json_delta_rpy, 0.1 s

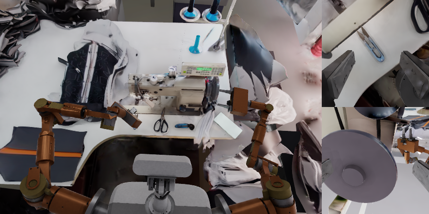R 582 -329 138, 15 99 4, -99 15 0, 84. L 435 166 121, 26 -19 -95, -61 -79 0, 46. Camera -5 9 1235, 42 0 -91, 5 -100 2

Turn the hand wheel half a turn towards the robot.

{"right": {"position": {"x": 10.1, "y": 0.6, "z": 9.6}, "rotation": {"roll": -0.5, "pitch": 0.5, "yaw": 1.9}}}
